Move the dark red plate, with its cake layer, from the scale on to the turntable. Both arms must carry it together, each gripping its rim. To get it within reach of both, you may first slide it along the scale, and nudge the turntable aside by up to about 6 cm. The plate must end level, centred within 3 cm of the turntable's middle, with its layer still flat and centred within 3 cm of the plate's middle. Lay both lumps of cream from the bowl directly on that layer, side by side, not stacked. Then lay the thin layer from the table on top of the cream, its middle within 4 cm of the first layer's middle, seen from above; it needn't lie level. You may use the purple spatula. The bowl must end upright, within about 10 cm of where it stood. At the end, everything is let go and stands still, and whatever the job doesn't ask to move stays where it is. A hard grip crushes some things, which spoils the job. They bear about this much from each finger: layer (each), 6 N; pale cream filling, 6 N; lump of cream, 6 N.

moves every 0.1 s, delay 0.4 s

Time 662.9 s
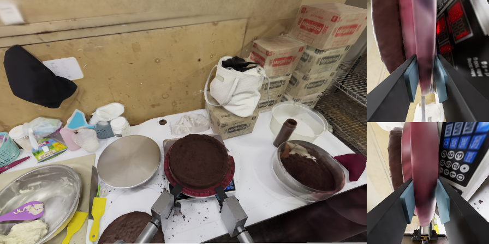C544 R534679335465508593504600493025e597634234 L494680337552509585496600491020e412634255 E500545

R500494500501500500490 L500494500
R500488500 L500488500501500500490
R500492499 L500491499
R500491500502500499490 L500491500501500499490
R500487500503500498490 L500488500502500499490
R500489500503500498490 L499490500
R500489500502500498490 L500490500502500500490
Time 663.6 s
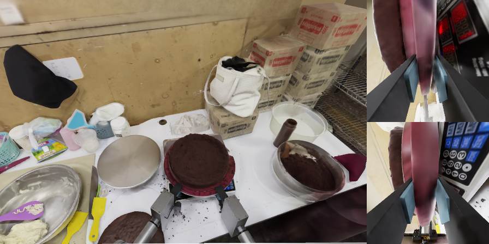C544 R534678334465509593502600491025e598634233 L494678337552509585495600492020e410635254 E500545

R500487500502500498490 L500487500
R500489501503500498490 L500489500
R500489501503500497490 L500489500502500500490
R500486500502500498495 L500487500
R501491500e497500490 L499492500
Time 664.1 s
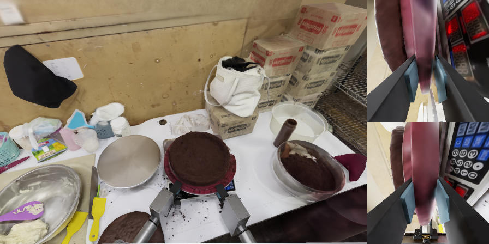C544 R534672334465506594501600494024e599634230 L494672337552507585497600494019e408635252 E500545

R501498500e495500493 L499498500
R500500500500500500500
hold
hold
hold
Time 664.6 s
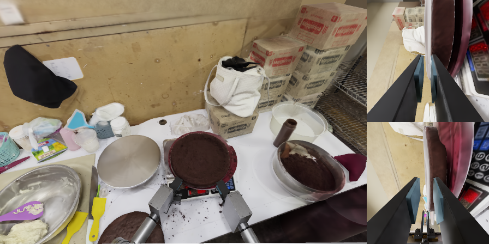C544 R534666334465504594502600497017e599633228 L494666338552503585497600498008e406636250 E500545

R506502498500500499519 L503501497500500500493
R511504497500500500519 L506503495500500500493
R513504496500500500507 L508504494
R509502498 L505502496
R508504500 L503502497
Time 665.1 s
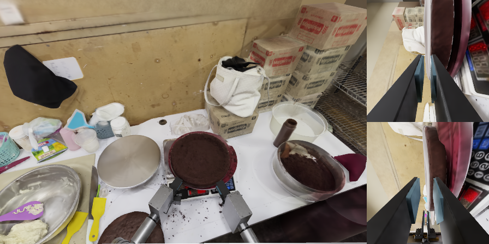C544 R535667334465504594502600497029e600633227 L494666338552504586497600498000e407636250 E500545

R511506502500499500500 L504503497
R512506502499498499500 L506502497499499500500
R513506503e510499501 L506502497
R513506503500498500500 L505503497499499500500
R512506502 L505503497
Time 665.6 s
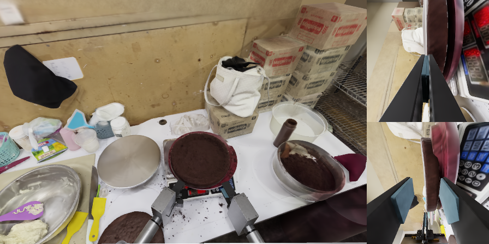C544 R541669333465504594502600496036e604633227 L497667336551504586496600498000e409636249 E500545

R510505502 L504502498
R509505503499499499500 L503501499499499500500
R509506504499498499500 L504501499498498500500
R510506504 L504502498
R509505503500498499500 L503501498499499500500
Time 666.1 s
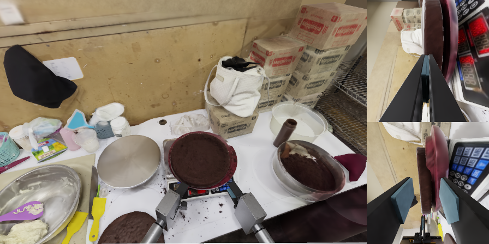C544 R547672335463505593502600496036e610632229 L500668334551505586496600496000e413636248 E500545

R508504503 L503501499
R507504503499499500500 L503502499499499500500
R506504503 L502502500
R506504503500499500500 L502501500499499500500
R505503502 L502501499
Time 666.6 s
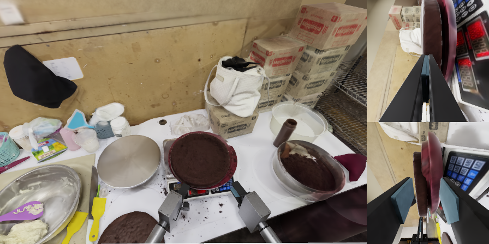C544 R551674336460506591503600495036e614632232 L502668333549507587496600494000e415636247 E500545

R505502502500499499500 L502500499499499500500
R504503501 L501500500
R504502502500499500500
R503502502
R503502501
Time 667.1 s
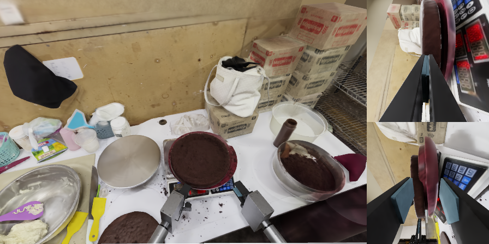C544 R554676338459507591503600494036e616631234 L503669333547508588496600493000e417635246 E500545

R502502501500499500500
R503502501
R503501501
R502501501
R502501501499499499500
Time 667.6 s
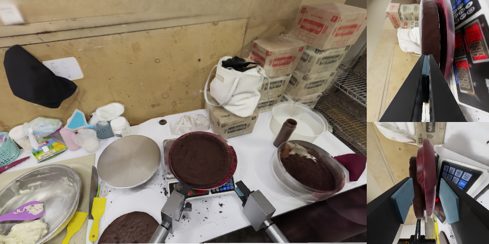C544 R556677338457507590503600493036e618631235 L503669333547509588496600492000e418635245 E500545

R502501501
R503501501
R502502501
R502501501
R502501501
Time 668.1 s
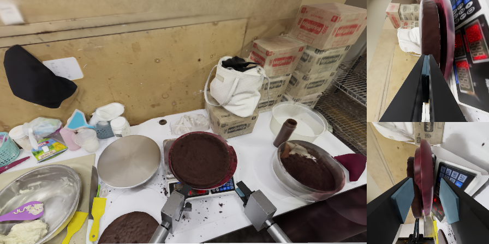C544 R557678338456509589505600492036e619630236 L503669333547509588496600492000e418635245 E500545

R502501501
R502501501
hold
hold
hold
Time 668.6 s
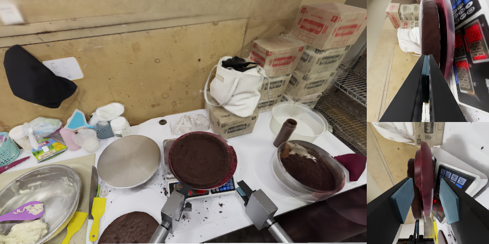C544 R558678339456508590504600493036e620630237 L503669333547509588496600492000e418635245 E500545

hold
R496501504500495500500
R492502509500491500500
R495501507500495500500
R495500506500495500506
R493501507500493500506
R493501509501493499500
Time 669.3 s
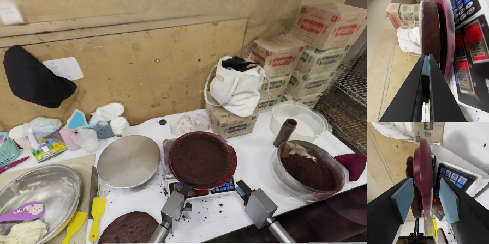C544 R556679341450509586504600493036e621629240 L503669333547509588496600492000e418635245 E500545

R493501508501494499500
R496500505500496500500
R496500505500498500500
R495501506
R495501505500499500500
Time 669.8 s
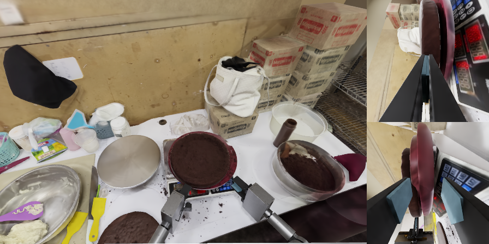C544 R553679344441508581505600494042e622628249 L503669333547509588496600492000e418635245 E500545

R496500504
R497500505500499500500
R496500505
R497501504501499500500
R497501503
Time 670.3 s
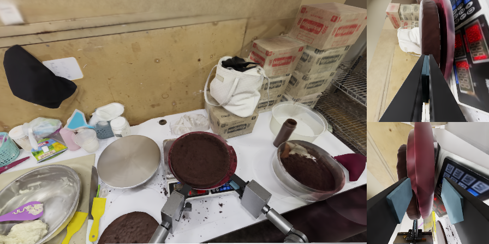C544 R551679347439509579506600494042e621628253 L503669333547509588496600492000e418635245 E500545

R497501502
R498500502
R498500502
R498500503
R498500503
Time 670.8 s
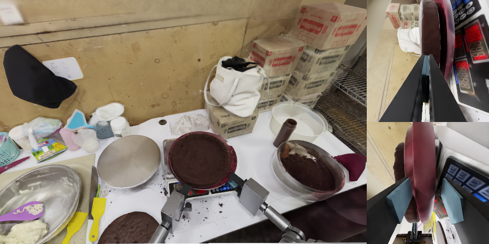C544 R550680349438508578506600494042e619628255 L503669333547509588496600492000e418635245 E500545

R498500502
R498501502
R498501503
R498500502
R498500502
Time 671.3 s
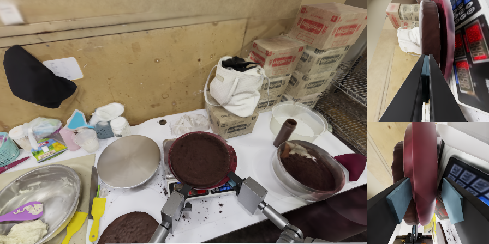C544 R548679350438508578506600494042e618628256 L503669333547509588496600492000e418635245 E500545

R498500502
R498500502
hold
hold
hold
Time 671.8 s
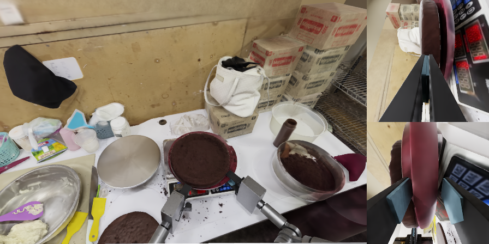C544 R548679351438508578506600495042e616628257 L503669333547509588496600492000e418635245 E500545

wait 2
R500501501500499500472
R500501500500499500472
R500500500500500499486
R500500500499500500490
R500501500500500500490
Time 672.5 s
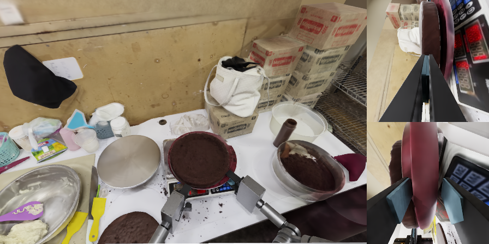C544 R547680351438508578505600494029e616628258 L503669333547509588496600492000e418635245 E500545

R500501500500500500490
L502501503
L503501506
L503500506
L503500505
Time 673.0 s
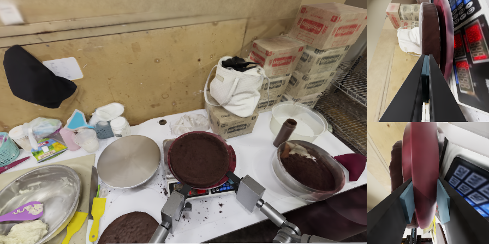C544 R547679352438508578506600495025e616628258 L503669333547509588496600492000e418635246 E500545

L502500505
L502500505
L502500504
L502500504
L502500504
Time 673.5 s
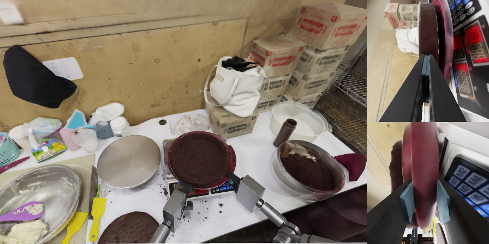C544 R547679352438508578506600495025e616628258 L504670335547510588496600491000e420635248 E500545

L502500503
L501500503
L501500503
L501500503
L501500502
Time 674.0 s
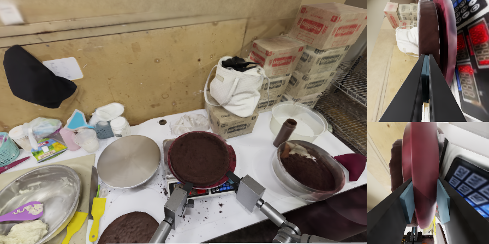C544 R547679352438508578506600495025e616628258 L505670337547510588496600491000e421634250 E500545

L501500502
L501500502
L501500502
L501500503
L502500503e500499508
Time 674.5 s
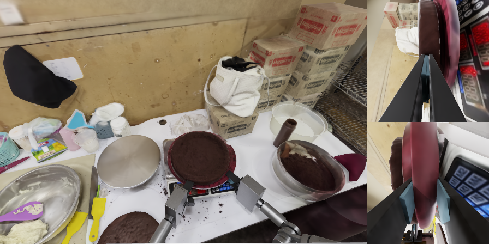C544 R547679352438508578506600495025e616628258 L506670338547509588496600491000e421634251 E500545

L501500503
L501500502
L501500502
hold
hold
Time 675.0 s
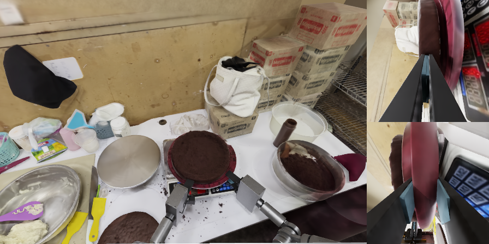C544 R547679352438508578506600495025e616628258 L506670340547509588496600491000e422633253 E500545

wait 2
L502500503
L504500506
L504500508
L504500508
L500500499
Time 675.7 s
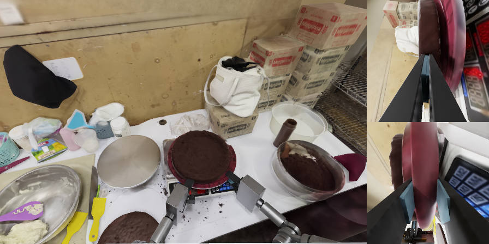C544 R547679352438508578506600495025e616628258 L506670341547509588496600492000e422633254 E500545

L495500490
L494500489
L494501489500500500536
L494501488500500500536
L493501487500500500524
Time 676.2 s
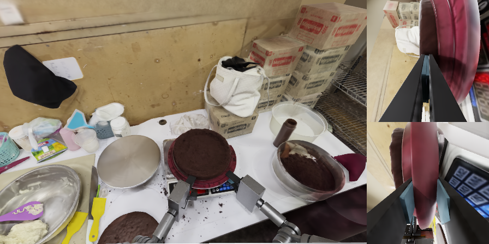C544 R547679352438508578506600495025e616628258 L507669342547508588496600492000e423632256 E500545

L493500487499500500505
L494500490
R500500497500501500490 L493502490
R499500494500503500490 L492503489
R499500492500503500490 L492504488
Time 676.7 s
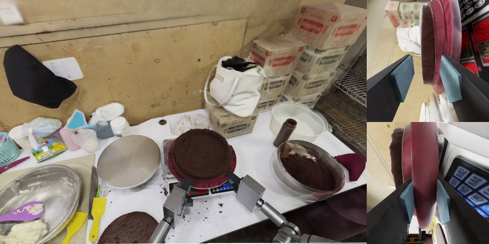C544 R547679352438508578506600495025e616628257 L503669336546509588496600492036e419635249 E500545

R498501491500503500490 L492504489
R499501493 L493503491
R499501493500502500490 L493506494500502500500
R499500493500503500490 L492509495500503500500
R498501493500503500490 L491509496501503501500
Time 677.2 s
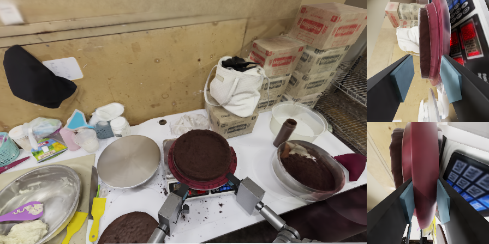C544 R547679349441508581506600494025e616629254 L499670331547510588496600491036e414636244 E500545

R498501494500503500490 L492507497
R499500494 L494507498500502500500e494501498
R499500494500502500490 L495507498
R499501494 L494506499500501500500
R498501494500502500490 L495506499500502501500
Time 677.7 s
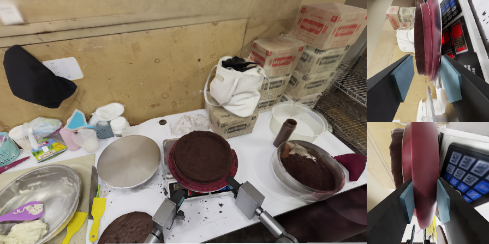C544 R546679345445508583506600494025e615630249 L495674327550510586496600491036e409636244 E500545

R499500494500503500490 L495506499
R499500494 L496505499500501500500
R499501495500502500490 L497504499
R499501496 L497504500500501500500
R499500496500502500490 L498504500
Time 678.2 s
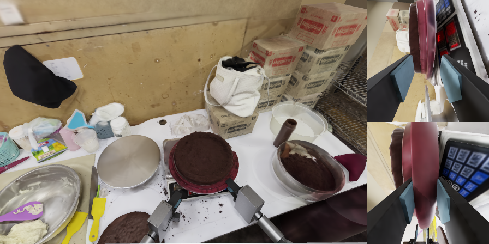C544 R546679342449508585505600494025e614631245 L493677326552510585495600491036e406636244 E500545

R499500496 L498502500
R499501496
R499501497500501500490
R499500498
R499500497500502500490
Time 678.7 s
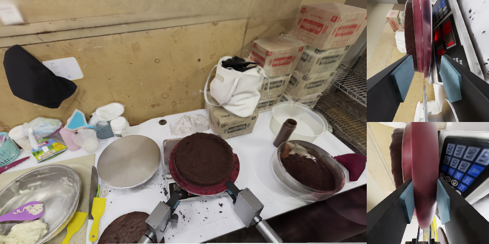C544 R545679340451508587505600494025e612632241 L492679326553510584495600491036e405636245 E500545

R500500497
R499501497
R500501498500501500490
R500500498
R499500497500501500490
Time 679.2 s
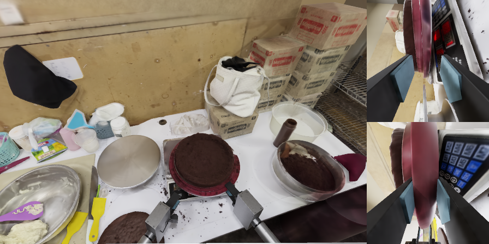C544 R545679338453508588505600494025e611632239 L491679326553510584495599491036e405636246 E500545

R499500497
R499500497500501500490
R500500498
hold
hold
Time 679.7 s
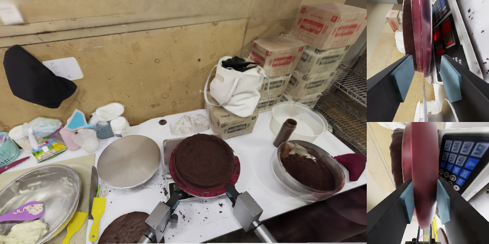C544 R544679337454508589505600494025e610632238 L491679326553510584495599491036e405636246 E500545

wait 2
L504500505
L506501510
L507500511
L505500507
L504500507
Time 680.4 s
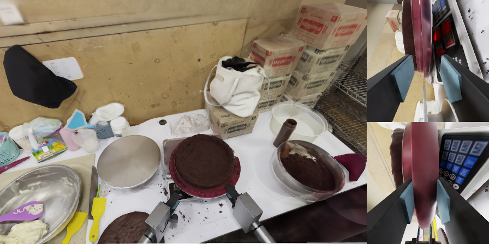C544 R544679337455508589505600494025e610633237 L492679327553510584495599491036e406636246 E500545

L504501508
L505501507
L505501507
L504500506
L503500506
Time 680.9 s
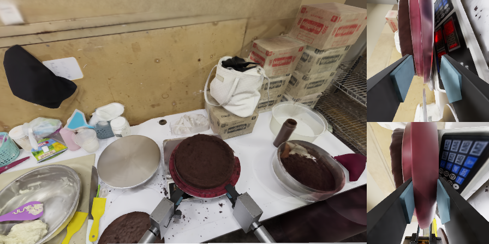C544 R544679337455508589505600494025e610633237 L495679331554510584495600491036e409636250 E500545

L503500505
L503500504
L503501504
L502500504
L502500503
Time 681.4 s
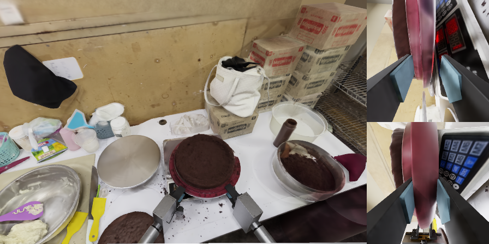C544 R544679337455508589505600494025e610633237 L497679334554510584495600491036e412635254 E500545

L502501503
L502501503
L502500503
L501500502
L501500502
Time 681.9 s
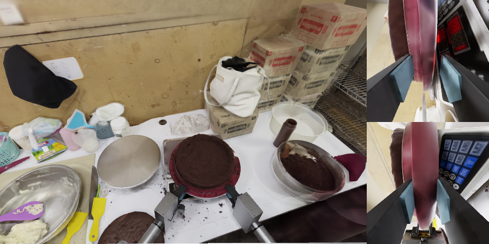C544 R544679337455508589505600494025e610633237 L498680336554510584495600491036e414634255 E500545

L502500503
L502500503
L501500502
L501500502
L502501502
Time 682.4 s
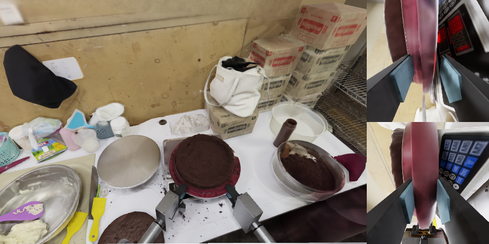C544 R544679337455508589505600494025e610633237 L499680337554510584495600491036e415634257 E500545

L502500502
L501500502
hold
hold
hold
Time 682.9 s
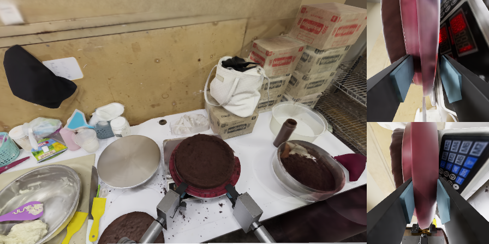C544 R545679337455508589505600494025e610633237 L500680338554510584495600492036e416633258 E500545

hold
L500500500500501500473
L500500500500501500473
L500501500500500500486
L500500500500500500491
L500500500500500500491
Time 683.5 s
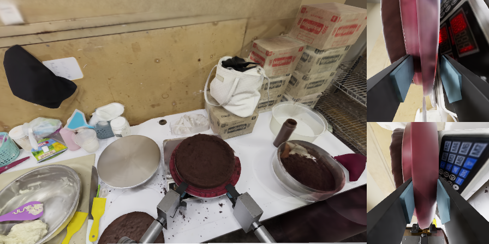C544 R545679337455508589504600494025e610633237 L500680338554510583495600491024e416633258 E500545

L500500500500500500491
hold
hold
hold
hold
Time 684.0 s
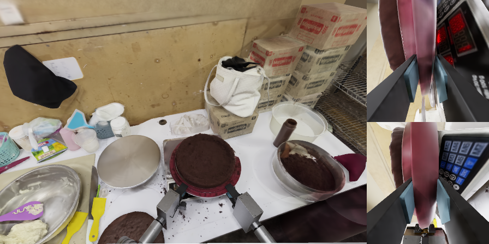C544 R545679337455508589504600494025e610633237 L500680338554510583495599491020e416633258 E500545

R500498500501501500490 L500497500501500500490
R499494500 L500494500502500500490
R499493500502500500490 L500493500502500500490
R501493500503500499490 L500493500503500500490
R501493500503500498490 L500492500
R500492500503500498490 L500492500502500500490
R500490500503500498490 L500490500
R501488500 L500489500502500500490
R501487500 L500487499
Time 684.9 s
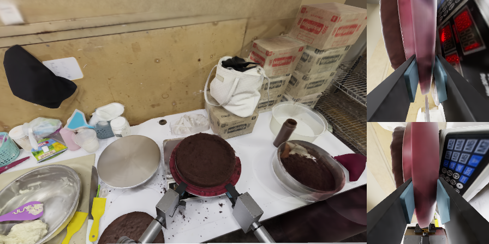C544 R544677336456506590503600495025e610632235 L499677339554508584495600494019e415633257 E500545

R500486500 L500486499
R500490501 L500490500
R501490501 L500491500
R501487500 L500488500
R501491500 L500491500
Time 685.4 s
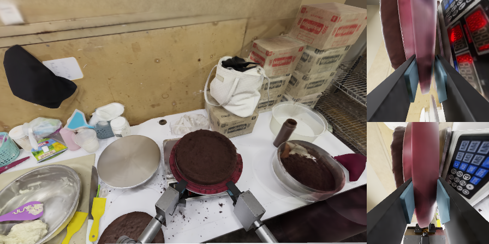C544 R544671336456504590503600497025e612632233 L499671338554506584496600496019e412634255 E500545

R500497500 L500497500
hold
hold
hold
hold
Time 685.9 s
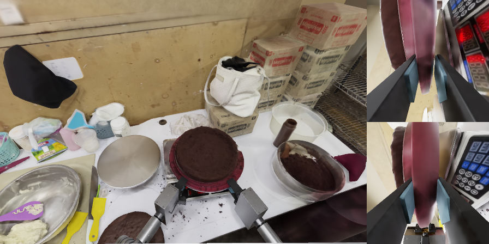C544 R545667336456504590503600497025e612632231 L499667338554506584496600496019e410635252 E500545

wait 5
B501503506
B501507511
B501511516
B502514518
B502515520
B502516520
B501516520
B501516520
B501516520
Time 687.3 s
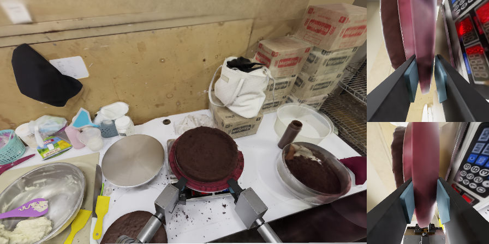C544 R542670337455504589504600497025e611635231 L497670339553505584496600496019e408638251 E500545

B502515520
B502515520
B502515520
B502516520
B502516520
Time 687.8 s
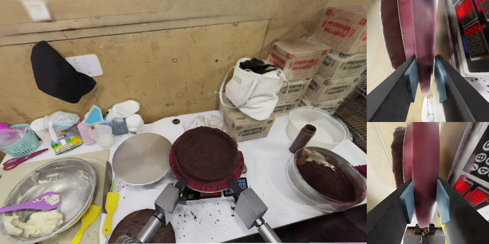C544 R544671335455504589504600497025e613637229 L499672336553505585496600496019e410640249 E500545

B501512515
B501507509
hold
hold
hold
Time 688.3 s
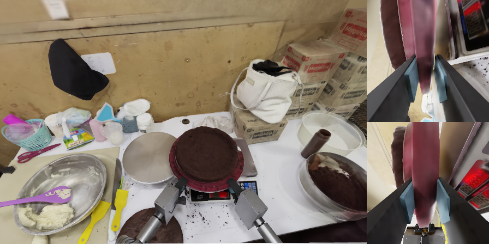C544 R540671334455504589504600497025e610636228 L495671336553505585496600496019e407640249 E500545

hold
R494501501 L494501500
R488501502 L488501501
R486501502 L486501502
R492501501 L491501501
R492501501 L491501501
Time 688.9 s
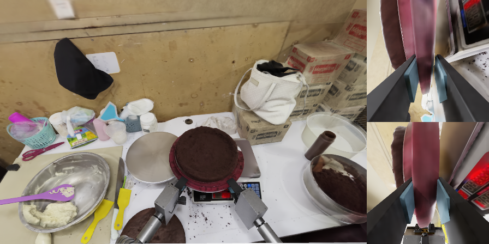C544 R543668336455504589504600498025e612634231 L498669338553505584496600496019e409637251 E500545

R488501502500499501490 L488501501
R486501503 L486502502500499500490e492501494
R486500503 L487502502e493501493
R486500502 L487501501
R486500502 L486501501
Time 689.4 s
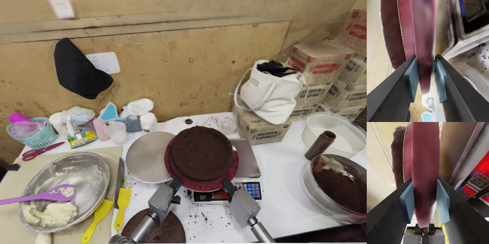C544 R537669337455504589504600498025e608635232 L492669339553505584496600497019e404638251 E500545

R486501502 L485502502
R487501503 L487501502499499500490
R487500503500499500490 L487501501
R486500502 L486501501
R486501502 L486501502
